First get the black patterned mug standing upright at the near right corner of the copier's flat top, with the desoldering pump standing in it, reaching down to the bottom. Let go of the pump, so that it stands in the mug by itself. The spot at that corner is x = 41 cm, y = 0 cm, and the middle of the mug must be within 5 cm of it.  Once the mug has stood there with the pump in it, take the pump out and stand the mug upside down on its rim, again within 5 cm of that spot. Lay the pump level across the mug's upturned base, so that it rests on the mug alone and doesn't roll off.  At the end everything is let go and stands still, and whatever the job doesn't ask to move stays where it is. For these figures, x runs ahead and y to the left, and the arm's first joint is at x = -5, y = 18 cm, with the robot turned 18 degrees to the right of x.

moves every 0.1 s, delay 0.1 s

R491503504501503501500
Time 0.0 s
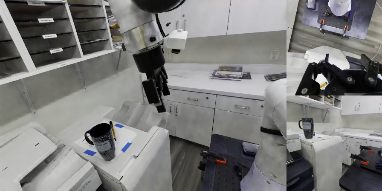C526 R510561342524597497471504404087e607483309

R482505508502505502500
R470509514502509503500
R461511519503512504500
R459510520503513503500
R456510521503514503460
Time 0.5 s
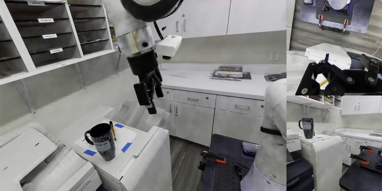C526 R503564346520598498465505407087e603482311

R454510521503515503460
R452510522503515504460
R462507517503512503469
R462507517502512503478
R460506518503512503487
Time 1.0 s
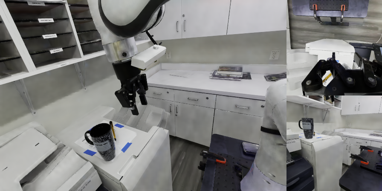C526 R489568353515599498451505413052e591480315

R456507520503514504500
R464506517502511503500
R463507518502512503500
R460508520502513503500
R455509521503514504500
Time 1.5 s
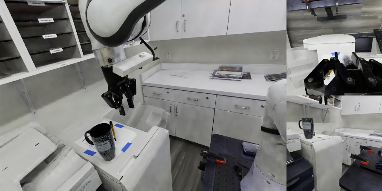C526 R476572358509600498439504421043e581480320

R464507517502511502500
R465507518502510502500
R466506518502510502500
R467505518502510503500
R470505516502510502500
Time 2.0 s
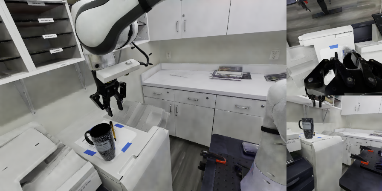C526 R464575363504600498430502429043e572481325

R476503513502508502500
R480502511502507501500
R483501510502506501500
R485500510502505501500
R486500509502504501500
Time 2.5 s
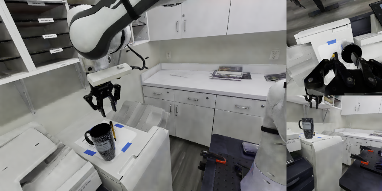C526 R457578367502600498424500435043e566483328

R487500509502504501500
R487501509502504501500
R487501508502505501500
R490500507501504500500
R493499506501503500500
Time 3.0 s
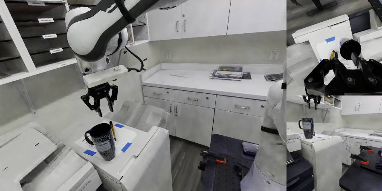C526 R453578368500600499422500437043e564483329

R495498505
R496497504
R497497504
R497497504
R498498503
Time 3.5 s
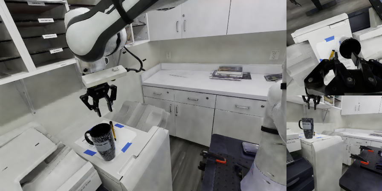C526 R452578369500600499421499438043e563484330

R499499502
hold
hold
hold
R502500499
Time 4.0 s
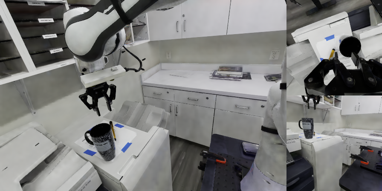C526 R451578370500600500421500439043e562484330

R502500499
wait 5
R501510501
R501520502
R501534503
R500542504
R499542504
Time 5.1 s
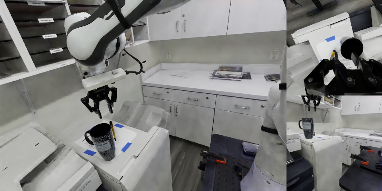C526 R452583370502600499421501439043e561485331

R499538503
R499530502
R500524501
R500516501
R500514501
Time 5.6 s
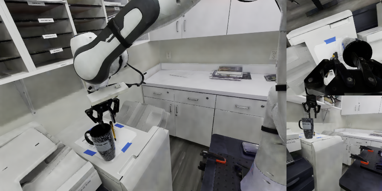C526 R452595370502600499421501439043e557486333

R500512502
R500513502
R500513502
R501513502
R501511502
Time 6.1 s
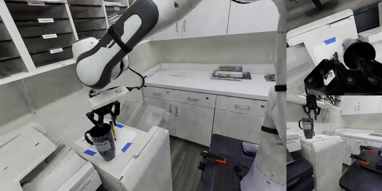C526 R452598370502600499421501439043e556487334

R501509502
R500508502
R500507502
R500506502
R500505502
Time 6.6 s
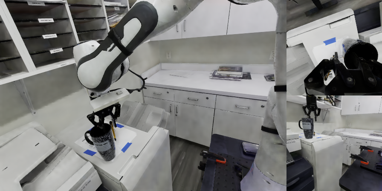C526 R452600370502600499421501439043e555487334

R501505502502500502460
R501504502502500502460
R501504501501500501460
R502502500500501501469
R501500500500500501478
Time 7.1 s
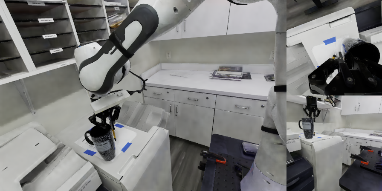C526 R452602371501600500421501439017e555487334

R501498500500500501488
R502498500500500500492
R502499500500500500492
R502499500500500500492
R502499500
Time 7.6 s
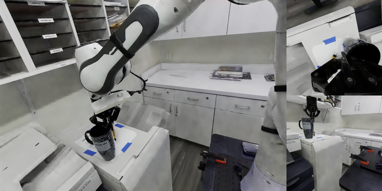C526 R451602371500600500421500439007e555487334

R502499500
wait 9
R500489499
R500479499
R502465500
R502453502500498500493
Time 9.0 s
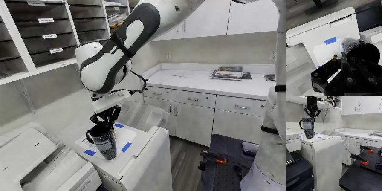C526 R453601371501600500421501439007e557487334

R506452507500495501493
R510456512499491501493
R515469517499488501493
R519479520499487501493
R525488524499484501493
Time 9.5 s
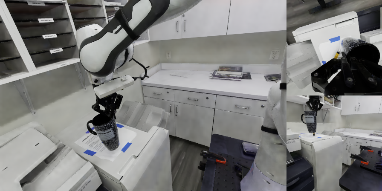C526 R457589374502600501425502434007e563484331

R531493526498482501493
R528493521498484501493
R529492522499483502493
R530492523499481502493
R527492522500481503493
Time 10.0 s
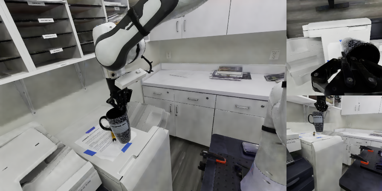C526 R469589384503600500439502420007e568483331

R527492523500482503493
R526493523500482504493
R523495522500483504493
R521496521500484504493
R516502518501487503493
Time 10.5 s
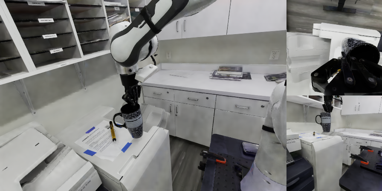C526 R482590392503600499457501410007e573481330

R511508515501489503493
R504512510501492503493
R499513507501494503493
R495507506501496503493
R492506507501497503493
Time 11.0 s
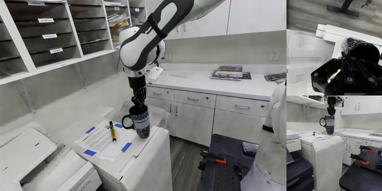C526 R488595395503600499466500406007e574481330

R491505508501498503493
R490503508501498503493
R490503508501498502493
R490503508501498502493
R490503508501498502493
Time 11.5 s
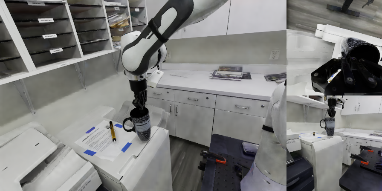C526 R488599394502600500467500406007e574481330

R490502508501498502493
R490501508501498502493
R490500508501498503493
R490500509501498503493
R491500508501498502493
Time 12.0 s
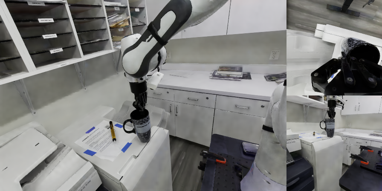C526 R488601394502600500467500406007e573482331

R491500508
R491499508
R490498509501498502493
R490498509501498503493
R490498509501498503493
R490498508
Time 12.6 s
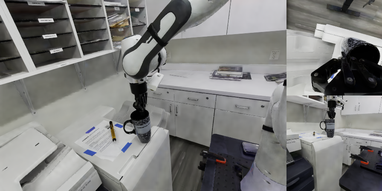C526 R488602394502600500467500406007e572482331

R491498508
R492498507
R493498505
R494498503
R495498501
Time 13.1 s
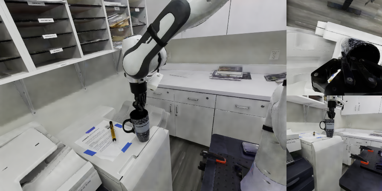C526 R487602396500600501469501405007e572482332

R497498500
R499498499
hold
hold
R502499499
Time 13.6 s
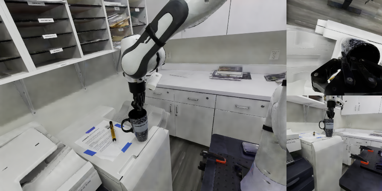C526 R485601397500600501469500405007e571482332

R502499499
R502499499
R502499499
R502499499
R501499499
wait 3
R500499499500500500529
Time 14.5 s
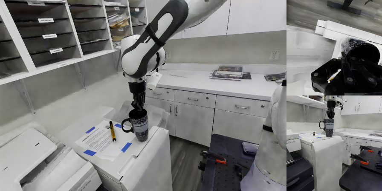C526 R485601396500600500469500405007e571482332

R500500499500500500529
R501500499500500500529
R502502498500500499520
R503505498499500499511
R502505498
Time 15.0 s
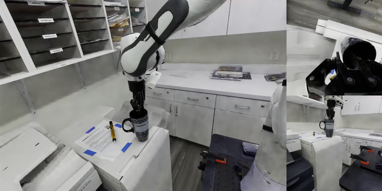C526 R485600397500600500469500405035e572482332

R502505499
R501505499
R501504500
R500504500
R499503501
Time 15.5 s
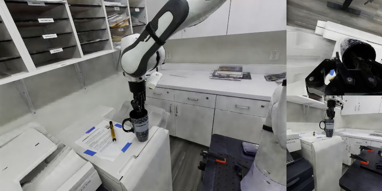C526 R486600396500600500469500405037e572482332

R499502501
R499501501
R498490502
R498479502
R497468502501501500500
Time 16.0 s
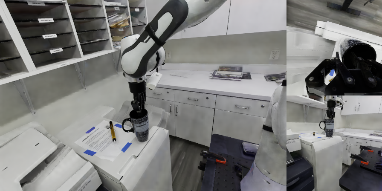C526 R486601396501600500469500405037e572482332

R498459502
R493463503500505500500
R489471505500508500500
R478485511500514499500
R469496515500518499500
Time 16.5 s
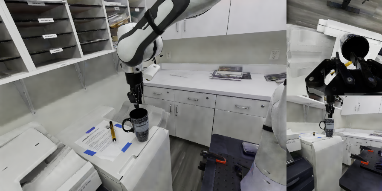C526 R483590398499600500466500406037e573482331

R460505519500522498507
R454512522499523498507
R459512520499520498505
R458514521499520498500
R458515521499521498500
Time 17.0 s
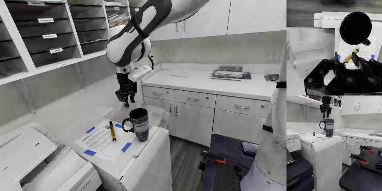C526 R471592404498600501445500416044e564485337

R461512519499520498500
R460515519499520498500
R459517520499521498500
R461517519500520498500
R460520521500521498500
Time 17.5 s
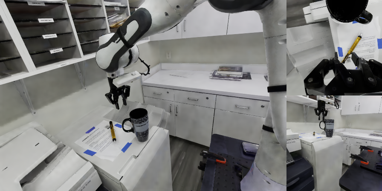C526 R458598411498600500428499431044e552492345

R460522522500521497500
R462521521500520497500
R463521521500519498500
R466520519500518498500
R470517517500516498500
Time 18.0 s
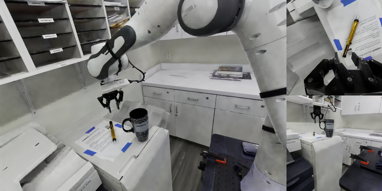C526 R445606417499600499414498448044e541502352

R475514514501513498500
R481509511501510498500
R484507509501509498500
R487505507501508498500
R489504506501508498500
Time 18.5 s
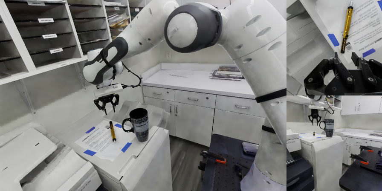C526 R438612421498600499409498459044e534510355

R490504506500507497500
R491505505500507497500
R490505506501507498500
R491505505501507498500
R493503503501505498500
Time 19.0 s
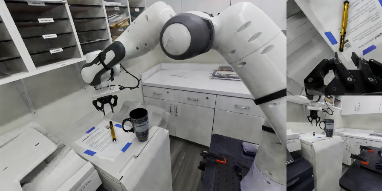C526 R435614423499600499407498464044e531514357

R496501502501504498500
R498499502501504498500
R499498501501503498500
R499498501501503498500
R499498500501503497500
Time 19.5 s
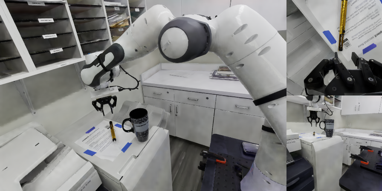C526 R434615423498600499406498465044e530516357

R499498500501503498500
hold
hold
R501501501
R502501501
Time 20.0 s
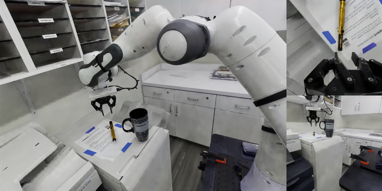C526 R433614423500600500405500468044e529516357

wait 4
R501509500
R501518501
R501529501
R500534502
R499533503
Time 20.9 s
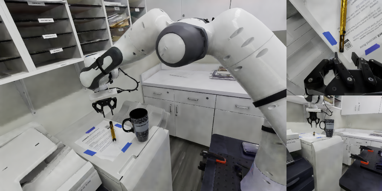C526 R434619423501600499405501468044e528518357

R499528503
R499522503
R499517503
R499514503
R499512502
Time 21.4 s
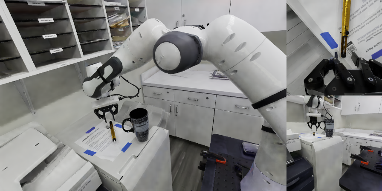C526 R434628423502600500405502468044e526522358

R499509502
R499508502
R499508502
R499507502
R500506502
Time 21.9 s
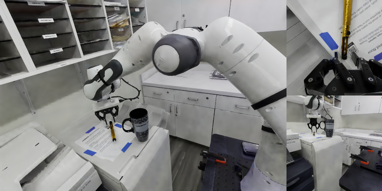C526 R434631423502600500405502468044e526524359

R500506502
R499505502
R499504502
R499503502
R499502502500499502460
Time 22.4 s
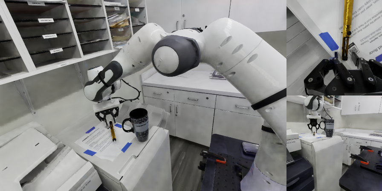C526 R434633424502600500405502468044e525524359

R499502502500499502460
R500502501500499502460
R500502500500499501468
R500501498499499501478
R500500497499499500482
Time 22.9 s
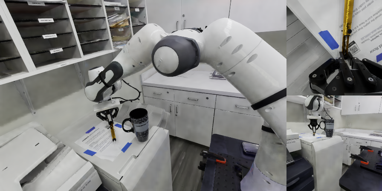C526 R434633425501600501405501469018e525524359

R500501497499499500482
R500500497499499500482
R500500497
R501500497
R501500497
R501500497
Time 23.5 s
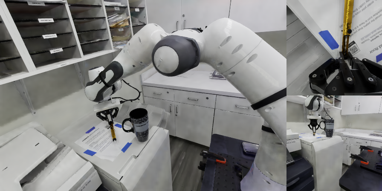C526 R433633425501600500405501468018e526524359

R501500498
R501500498
R501500498
R501500498
R501500499
R502500499
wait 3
R502490500
R502479500
R505458497503501500490
R507438495507502500490
R515423488513504500490
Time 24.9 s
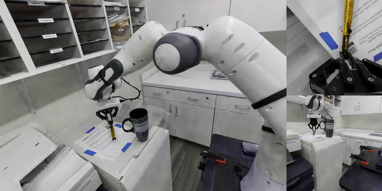C526 R433629423500600500405500468018e527521358

R523416484518506498490
R530415479522508498490
R532417478524509500490
R534419478525509501490
R535420479525509503490
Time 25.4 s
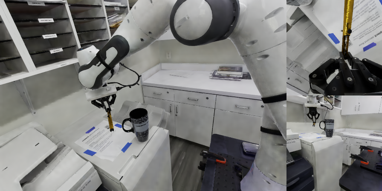C526 R439602416502598520404508473018e537502345

R534420479525509504490
R532420480525508505490
R531419480525508505490
R531419481525508505490
R533419482526509506490
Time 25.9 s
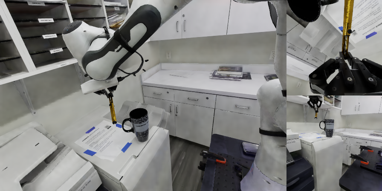C526 R450575407504588547402513483018e556487332

R534420484527509507490
R537428487529508508490
R538435490529507509490
R540449496530507510490
R540460500529506510490
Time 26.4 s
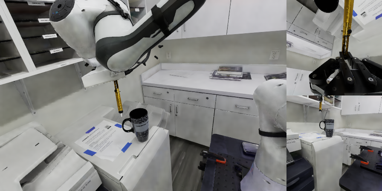C526 R463552400505569572401513495018e574481326

R529472503522504509490
R525481506519503509490
R521485509517503508490
R519487510516503508490
R516487510515502508490
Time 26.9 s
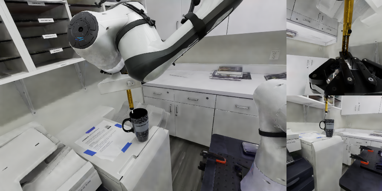C526 R476548400506550586400509501018e586480323

R511487509513501507490
R507486509511501507490
R504485509510501507490
R502485509509501507490
R501485509509501506490
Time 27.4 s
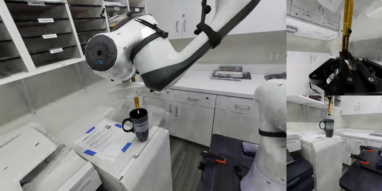C526 R482551401506542591400506503018e590480323

R501485509509501506490
R499484508508500506490
R496483507507500506490
R494481506505500506490
R492480506505500506490
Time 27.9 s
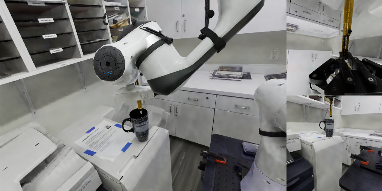C526 R485552402506538592400505504018e591480322

R492480506505500505490
R492481506505500505490
R493484505504500504490
R493488504502500503490
R495493502
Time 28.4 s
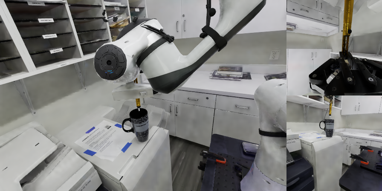C526 R484548403504535594400501504018e592480322

R497497501
R498500501
R499502500
R499502500
R499502500
R499502500
R499502500
R499502500
hold
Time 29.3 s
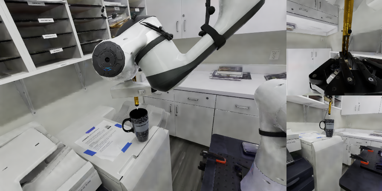C526 R483547404504534594400500504018e591480322

hold
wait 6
R500510498501500500490
R500520496503500500490
R500532494504500500490
R501541492505500500490
